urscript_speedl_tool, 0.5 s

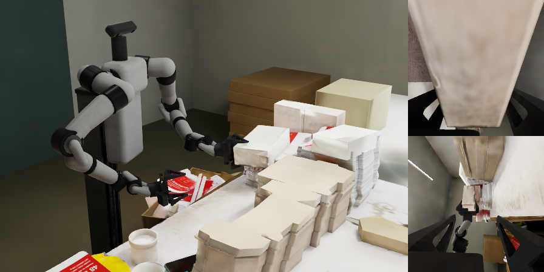R -77 792 1622, 98 -9 16, 9 100 3, 86. L 173 713 1757, 90 -10 -43, -11 -99 0, 90. Camera 881, 0 34 94, 100 0 0

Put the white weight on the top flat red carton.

speedl(in_tool([0.000, 0.000, 0.000, 0.00, 0.00, 0.00]), a=5) # right
rq_move(7) # right
speedl(in_tool([0.000, -0.023, -0.092, 0.00, 0.00, 0.00]), a=5) # left
rq_move(0) # left
